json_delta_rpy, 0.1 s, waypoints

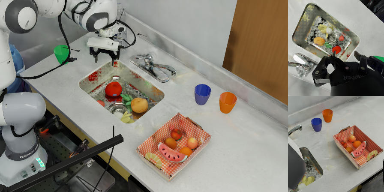R 526 88 115, -16 0 -99, -53 84 8, 75. Camera -265 -872 1288, 49 44 -75, 67 -74 0

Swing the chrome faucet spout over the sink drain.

{"arm": {"position": {"x": -1.5, "y": -28.2, "z": 80.0}, "rotation": {"roll": -0.8, "pitch": 0.1, "yaw": 4.8}}}
